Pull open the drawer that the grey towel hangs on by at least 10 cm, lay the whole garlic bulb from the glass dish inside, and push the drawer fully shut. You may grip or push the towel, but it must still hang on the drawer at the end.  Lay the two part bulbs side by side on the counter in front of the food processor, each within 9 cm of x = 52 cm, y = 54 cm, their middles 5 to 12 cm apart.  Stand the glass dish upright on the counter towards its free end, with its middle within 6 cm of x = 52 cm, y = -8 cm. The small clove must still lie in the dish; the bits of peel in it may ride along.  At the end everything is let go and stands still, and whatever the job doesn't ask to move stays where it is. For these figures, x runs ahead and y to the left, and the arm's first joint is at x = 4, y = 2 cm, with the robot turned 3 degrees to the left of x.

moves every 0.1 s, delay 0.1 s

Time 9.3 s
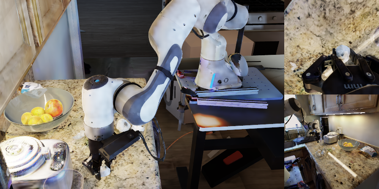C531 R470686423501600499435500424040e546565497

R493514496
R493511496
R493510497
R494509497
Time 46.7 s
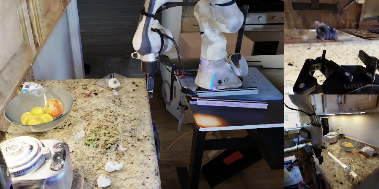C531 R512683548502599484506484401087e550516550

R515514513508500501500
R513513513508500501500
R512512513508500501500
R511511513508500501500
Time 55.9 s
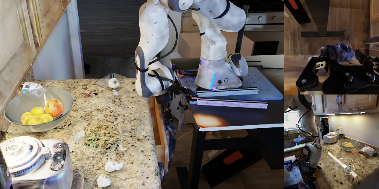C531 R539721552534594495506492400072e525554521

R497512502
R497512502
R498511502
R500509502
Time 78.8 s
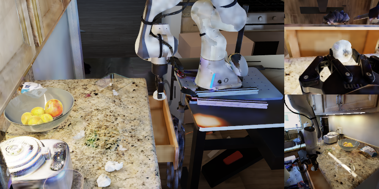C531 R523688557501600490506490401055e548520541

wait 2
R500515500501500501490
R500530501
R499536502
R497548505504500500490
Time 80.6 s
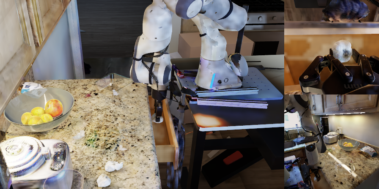C531 R521723556496599491506491401055e531557513

R509532506503500499490
R510529506
R510526506
R509525505
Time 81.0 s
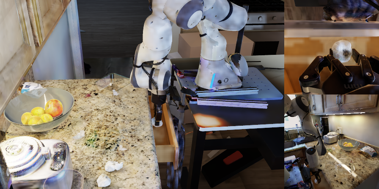C531 R521728556495600492506492401055e530564509

R510524505
R510524506
R511525506501501499490
R511523506
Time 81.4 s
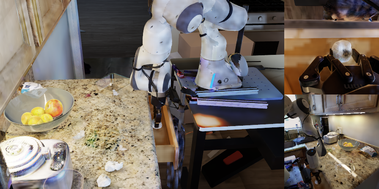C531 R520731556494600492506492401055e530567508

R512520506
R512518506
R512515505
R512514505
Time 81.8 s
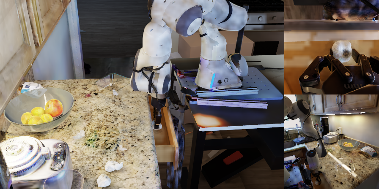C531 R520733556494599492506492400055e530569508

R511513505502500498518
R507510504501500499518
R507508504501500499518
R506507504501500499511
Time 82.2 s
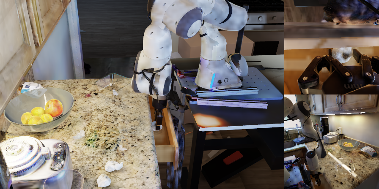C531 R523736557495600493506493400070e530572507

R502504502
hold
R497497498
R497496498
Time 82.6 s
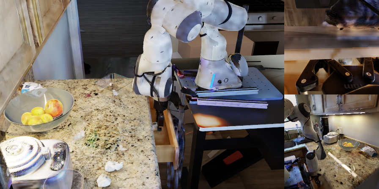C531 R524738558496600493506494400072e529574507

R498496499
R498496499
R498496499
R498496499
R499496499
R499496500
R500496501
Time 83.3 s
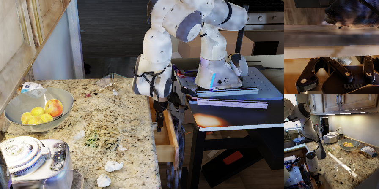C531 R523738557495600493506493400072e529574507

R501497501
R501498501
hold
hold
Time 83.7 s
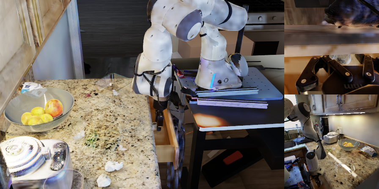C531 R523737557495600493506493400072e529573507

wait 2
R500479500500499498500
R501457500500499497500
R501438500501499495500
R501425497500500495500e520418525
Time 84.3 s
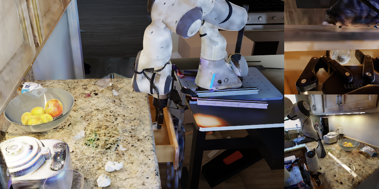C531 R523732558497600494507494400072e530568508

R504423494499501494460e523415532
R508426493499501493460
R521446493500500487460
R531465493501499481466
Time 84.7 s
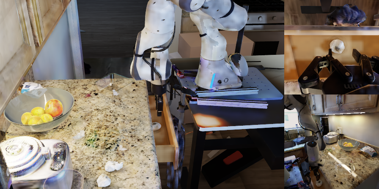C531 R524713559503600494506494400055e534548516

R538482496501499477475
R540492498502499476484
R541497500504499475493
R542499499504499475500
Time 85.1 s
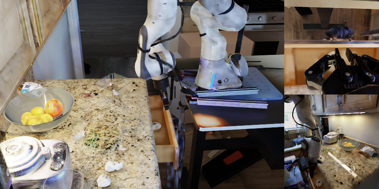C531 R536706559529596495507493401025e536539523

R542501497503500474500
R542503498503500474500
R531515502504500480500
R520527505504500485500
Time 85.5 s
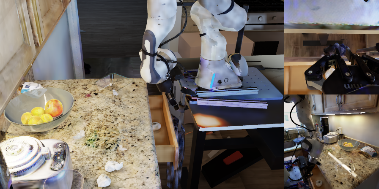C531 R547704557548588495507491401025e534540523

R509541505504499490500
R504551504504499493500
R502546503503500495500
R502538502503500496500
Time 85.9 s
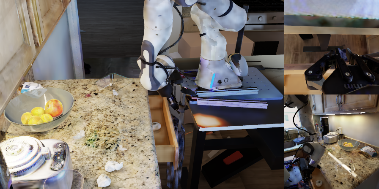C531 R550713558555583497506492401025e530549519

R498526501502500499500
R493518499501500502500
R480513496499501510500
R468510495499501518500
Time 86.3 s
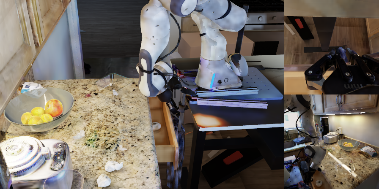C531 R549717558554584497506493400025e527555518

R460508495499501522500
R457504493499501524500
R451502491498501526500
R444501491498501527500
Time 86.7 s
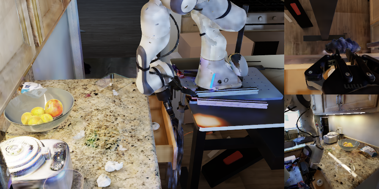C531 R541719558536593496505493400025e527554519

R440500490498500528500
R438500490498500528500
R440500491499500526500
R444500490499499524500
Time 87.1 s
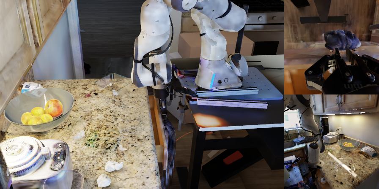C531 R529719557510599493504493400025e528552519

R458501490499499516500
R471502491500498510500
R481503493500498505500
R487504494500498503500
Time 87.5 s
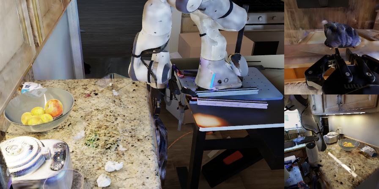C531 R519718556495600494504494400025e531552516

R491505495500498501500
R494505495500498500500
R509506494500498492500
R524507494501497484500
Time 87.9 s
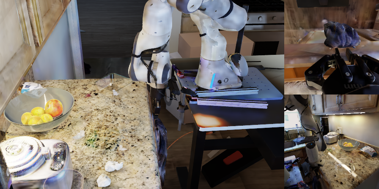C531 R519718556495600493505494400025e531552516

R538508493502498477500e488503510
R545507495503498474500e486504512
R543505496503499476500
R541504498504499479500
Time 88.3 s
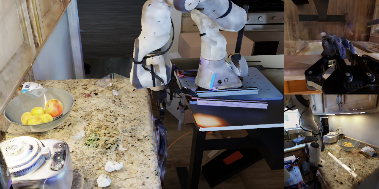C531 R529720553516598493507492401025e529552518

R529514500504500486500
R518524502504501492500
R510537503503501497500
R505548504503501498500
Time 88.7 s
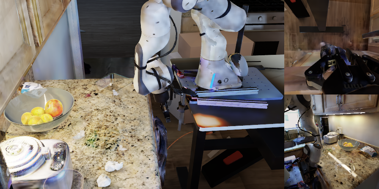C531 R536721552528596493506491401025e527554519

R504547504
R504543503
R504532502501499500500
R503522501
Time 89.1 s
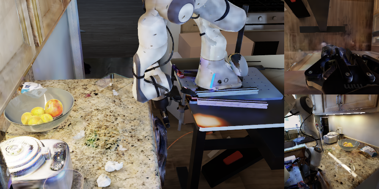C531 R536732553528596495506493400025e524564516

R493514499500500508500
R482509497499501515500
R485507498499501513500
R479506498500500514500
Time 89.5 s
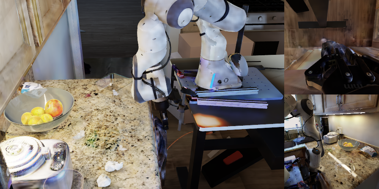C531 R534733553520598494505493400025e524567515

R476506497499499515500
R474505497499499516500
R479506498499499512500
R482506498500499510500
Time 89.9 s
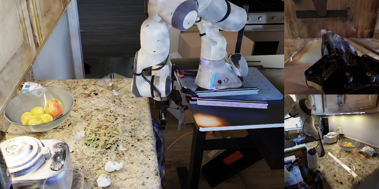C531 R528733552505600494504493400025e527567512

R484506498499499508500e516511482
R486506499499499508500
R486506499499499508500
R487506499500499508500
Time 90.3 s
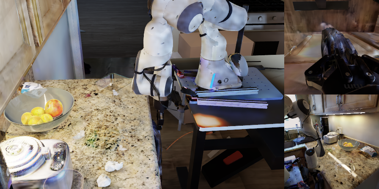C531 R524733552497600493504493400025e530567508

R487505499500499508500
R488505499500498507500
R490505500499498505500
R491505500499498504500
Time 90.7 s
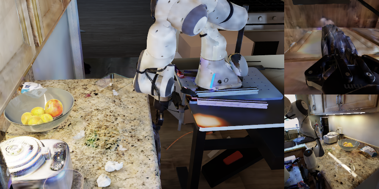C531 R522733552491599493504494400025e533568505

R491505500499499503500e507510492
R491505500
R491506500
R492505500
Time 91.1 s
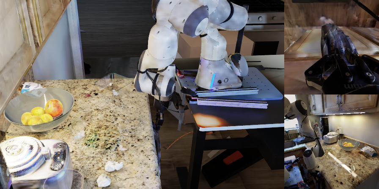C531 R522733552489599492506493400025e534569504

R492505500
R492505500
R492505500
R492504500
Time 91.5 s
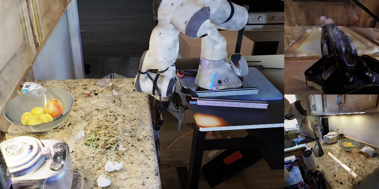C531 R522733552489599493507493400025e535569503

R492504500
R492504500
R492504500
R493504499
R493504500
R493504500
R499495500501501497500
R506485500501500493500
R505465500501500492500
R504447500501501492500
R502430499501502494500e513423530
R503421497500502495500e519412538
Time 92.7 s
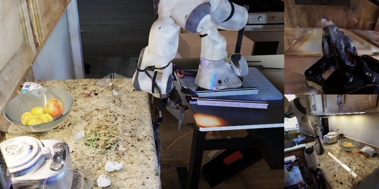C531 R521727553493600494508494400025e536563505

R507417497499502495540
R510416496499501494540
R511416495499501494540
R508417495499501495540
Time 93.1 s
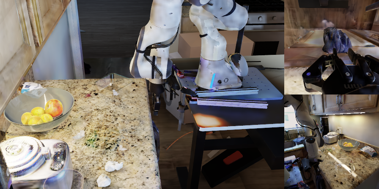C531 R519707553497600495507495400041e541542515

R506437496498501497540
R506458496498501499533
R507476499498501500524
R507487502500500499515
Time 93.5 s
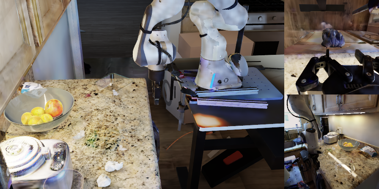C531 R519692551500600493506493400076e548525530

R506493504502500499507
R504495504
R503495501
R501496500
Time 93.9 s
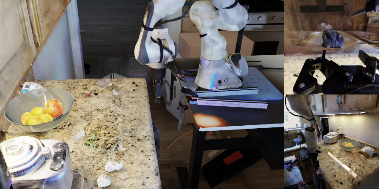C531 R520690552500600493505493400087e549523533

R500497499
R500498500
hold
hold
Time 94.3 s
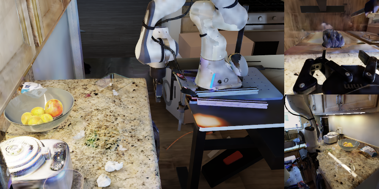C531 R520689552500600494505494400087e550522534

hold
hold
hold
hold
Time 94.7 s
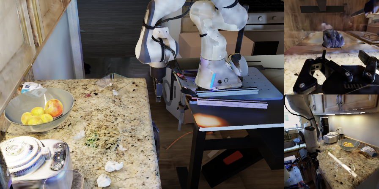C531 R521689552500600494505494400087e550522534

hold
hold
hold
hold
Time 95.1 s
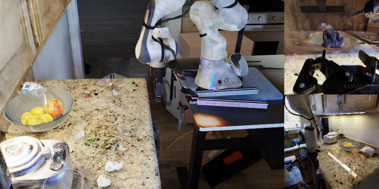C531 R521689552500600494505494400087e550522534

hold
hold
hold
hold
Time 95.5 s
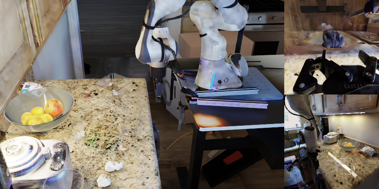C531 R521689552500600494505494400087e550522534

done
